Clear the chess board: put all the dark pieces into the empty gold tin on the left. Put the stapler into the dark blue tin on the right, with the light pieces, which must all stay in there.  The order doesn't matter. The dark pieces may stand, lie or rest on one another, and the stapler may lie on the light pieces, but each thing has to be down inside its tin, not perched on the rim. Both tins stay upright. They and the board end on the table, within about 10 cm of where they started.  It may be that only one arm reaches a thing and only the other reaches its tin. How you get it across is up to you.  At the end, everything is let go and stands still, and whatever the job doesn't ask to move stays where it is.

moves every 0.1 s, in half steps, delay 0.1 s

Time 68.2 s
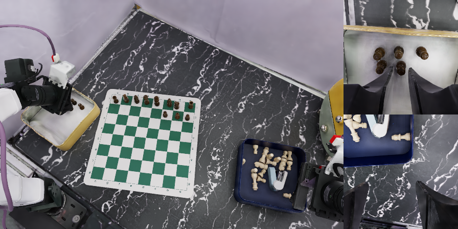C566 R578654262508595531597500474070 L410683339528583548587498451021

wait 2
L501480487494500499500
L504464476489500498500
L501422480490496499500
L498382494496494500500
L510356527505490504500
L524356544506488506500
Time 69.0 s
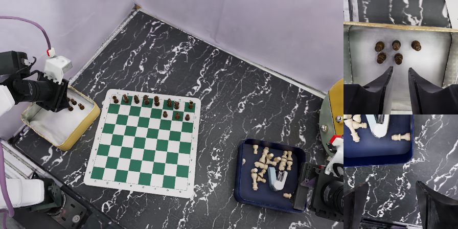C566 R578654262508595531597500474070 L410669340528583549588499452021

L571400552500490504500
L612440556495494503500
L647486543489494502500
L659508536485492503500
L662506522491490504506
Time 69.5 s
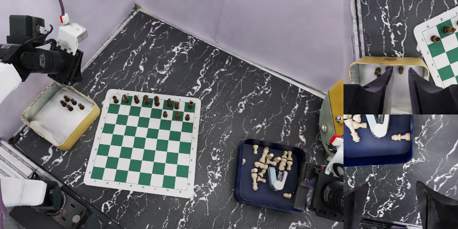C566 R578654262508595531597500474070 L430656350531581550585501447021

L665494520498490504506
L667486508506488501507
L673482502511488498500
L671506480511490498500
L669530462508492497500
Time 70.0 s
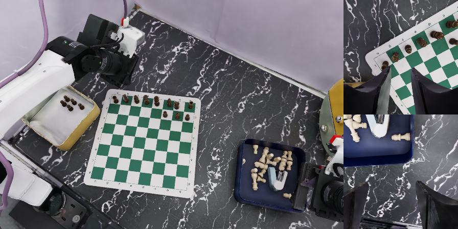C566 R578654262508595531597500474070 L469657346534583544580499440029

L642558447506494498500
L618574440506496501500
L570574457505492504500
L537570476503490505500
L512546500502488503500
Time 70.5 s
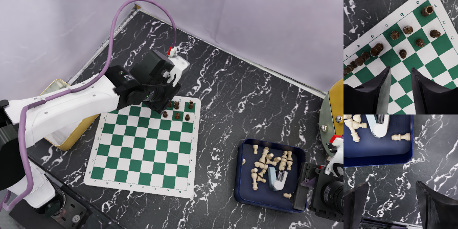C566 R578654262508595531597500474070 L492670331537584540575499434029

L502530511504488502500
L503514512506490501500
L503510512506490501500
L499510510505492504500
L499510510503492505500
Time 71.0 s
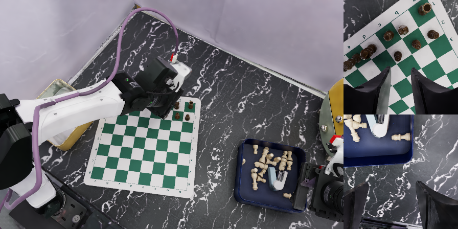C566 R578654262508595531597500474070 L492672332537584541576498435029

L498512508503492505500
L498512508503492505500
L498510508503492505500
L498504508504494502500
L499498506
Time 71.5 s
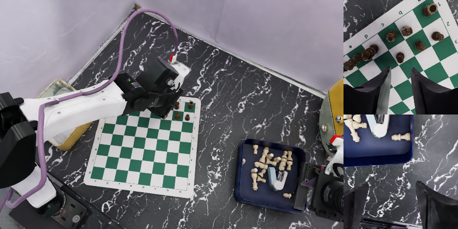C566 R578654262508595531597500474070 L491674333534584542578500438029

L502496503
L503496501
L503496498
L503498498
L503498498
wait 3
L505506504502502496500
L511514510504500495500
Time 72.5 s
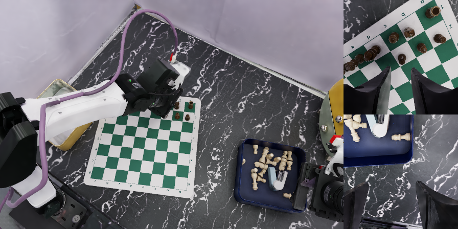C566 R578654262508595531597500474070 L491674333533584544579501439029

L509534506
L503556501500502500500
L496566493497502502500
L493562493496502505500
L497542495
